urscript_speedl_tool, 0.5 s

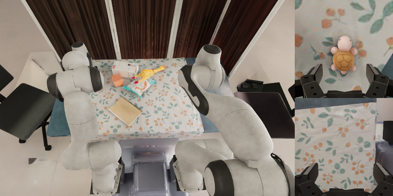R 254 783 533, -2 100 5, -1 5 -100, 85. L -428 1022 817, -1 100 0, -86 -1 -51, 68. Camera 1103, 1 85 53, 100 -1 0

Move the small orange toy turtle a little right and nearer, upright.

speedl(in_tool([0.000, 0.000, 0.000, 0.00, 0.00, 0.00]), a=5) # right
rq_move(0) # right
speedl(in_tool([-0.012, 0.000, 0.013, 0.01, 0.00, 0.05]), a=5) # left
rq_move(51) # left
